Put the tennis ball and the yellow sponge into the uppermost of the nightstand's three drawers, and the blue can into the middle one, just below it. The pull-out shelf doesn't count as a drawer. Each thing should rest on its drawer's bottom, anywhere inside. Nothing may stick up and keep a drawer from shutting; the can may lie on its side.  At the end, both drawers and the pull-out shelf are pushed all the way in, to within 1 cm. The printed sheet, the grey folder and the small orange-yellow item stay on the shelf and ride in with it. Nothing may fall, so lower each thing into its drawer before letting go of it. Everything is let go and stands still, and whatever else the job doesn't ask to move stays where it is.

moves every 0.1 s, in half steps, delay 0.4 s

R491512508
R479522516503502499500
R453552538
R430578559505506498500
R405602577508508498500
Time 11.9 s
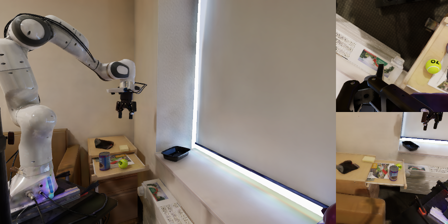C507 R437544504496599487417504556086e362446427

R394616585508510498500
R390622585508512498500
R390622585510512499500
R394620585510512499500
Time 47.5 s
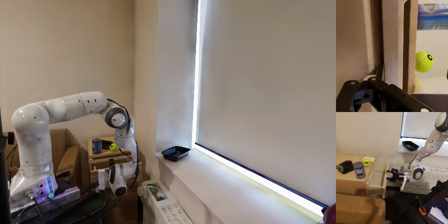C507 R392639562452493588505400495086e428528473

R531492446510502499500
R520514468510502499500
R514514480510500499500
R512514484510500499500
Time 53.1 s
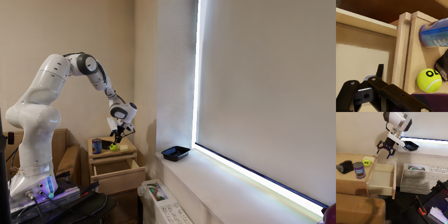C507 R392597576450584521451453573086e381469480

R514562614486512451500
R525550586488510464500
R536540555491506476500
R540528534493504484500
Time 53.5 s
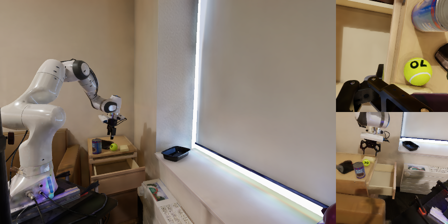C507 R381598597483598507445484582086e365476491

R538522522494502490500
R533520514493502492500
R528520511495502493500
R524522511495502493500
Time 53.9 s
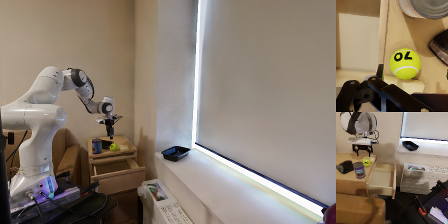C507 R379603608499600504447496585086e357487498

R520520514497502494500
R514514515
R507502516
R500494512
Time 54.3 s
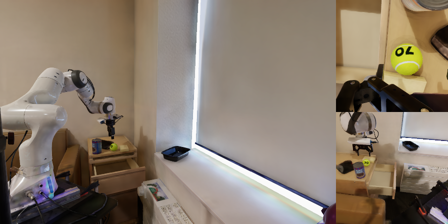C507 R381604608501600503448498585086e357489500

R496490507
R493490501
R495494497
R497498494
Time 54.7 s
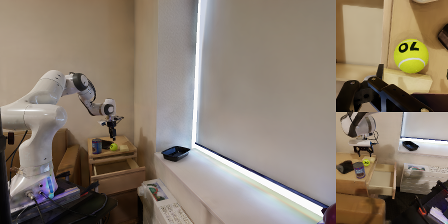C507 R384607609504600501448501586086e358492501

R497498494
R499498493
R499498493
R499498493
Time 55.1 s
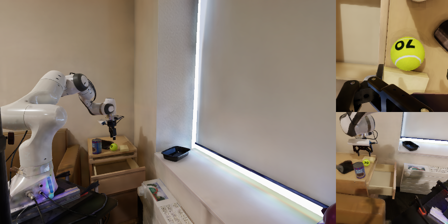C507 R384606611504600502448500586086e358493502

R498498492
R497498494
R497498494
R498496495
R499496497
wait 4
